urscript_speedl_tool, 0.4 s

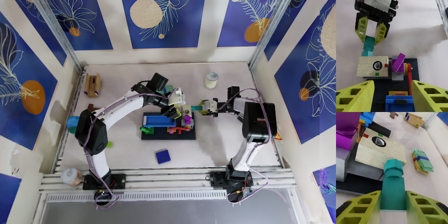R 160 863 528, -91 37 20, 1 -46 89, 26. L 38 770 462, 72 69 0, 0 -1 -100, 44. Camera 949, -2 86 51, 100 2 0

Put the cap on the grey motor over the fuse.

speedl(in_tool([0.007, -0.013, 0.000, 0.05, 0.02, 0.02]), a=5) # right
rq_move(114) # right
speedl(in_tool([0.000, 0.000, 0.000, 0.00, 0.00, 0.00]), a=5) # left
rq_move(132) # left
